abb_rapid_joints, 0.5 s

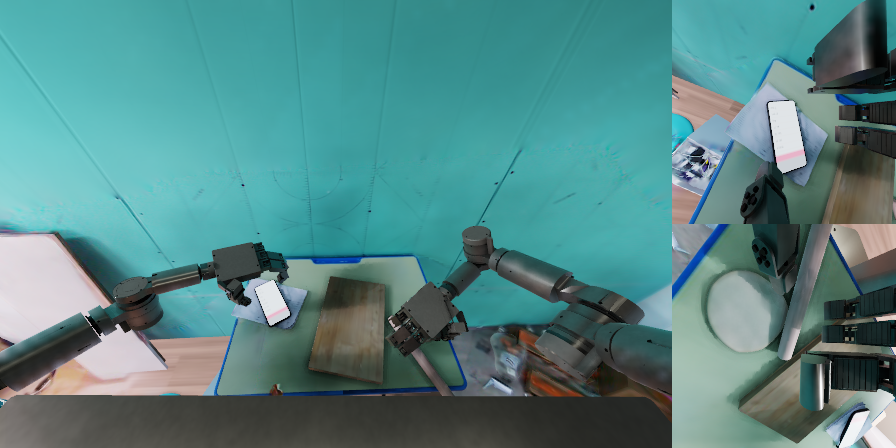R joints -51 82 -136 40 107 -98 50, 329 -219 52, 4 2 -100, 13 -99 -1, 48, tips -59 -63 139, -71 -119 138, -46 -135 136, -5 -90 64. L joints -118 -44 -40 90 -143 -28 -70, 445 220 124, -5 3 -100, 80 -60 -6, 91, tips -59 64 141, -78 163 130, -58 192 129, -11 105 33. Torso joints 27. Base. Camera 55 -2 707, 75 0 -66, 0 -100 0
T_ROB_R: MoveAbsJ [-51.0,82.3,-135.5,40.0,107.4,-98.1,50.5], vmax, fine, tool0;
T_ROB_R: g_MoveTo 47.6;
T_ROB_R: Set_thumb [-59.2,-63.0,138.9];
T_ROB_R: Set_index [-71.2,-119.2,138.1];
T_ROB_R: Set_middle [-46.3,-135.5,135.7];
T_ROB_R: Set_ring [-5.4,-89.7,63.7];
T_ROB_L: MoveAbsJ [-117.8,-43.8,-39.5,89.7,-142.8,-28.5,-70.2], vmax, fine, tool0;
T_ROB_L: g_MoveTo 90.7;
T_ROB_L: Set_thumb [-59.0,63.6,140.9];
T_ROB_L: Set_index [-77.9,163.2,130.3];
T_ROB_L: Set_middle [-57.8,192.4,128.5];
T_ROB_L: Set_ring [-10.8,104.6,32.8];
Set_torso [26.6];
Set_base [0.0,0.0,0.0];

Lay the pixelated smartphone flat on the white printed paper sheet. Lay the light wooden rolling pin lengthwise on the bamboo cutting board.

T_ROB_R: MoveAbsJ [-54.6,81.5,-137.0,41.6,106.2,-99.4,47.3], vmax, fine, tool0;
T_ROB_R: g_MoveTo 43.4;
T_ROB_R: Set_thumb [-59.3,-66.0,136.8];
T_ROB_R: Set_index [-69.2,-115.3,135.9];
T_ROB_R: Set_middle [-44.3,-131.2,133.5];
T_ROB_R: Set_ring [-5.4,-89.7,63.8];
T_ROB_L: g_MoveTo 91.8;
T_ROB_L: Set_thumb [-58.7,64.0,140.6];
T_ROB_L: Set_index [-77.6,162.6,130.3];
T_ROB_L: Set_middle [-57.4,191.7,128.6];
T_ROB_L: Set_ring [-11.0,104.6,32.2];
Set_base [-0.1,0.0,0.0];
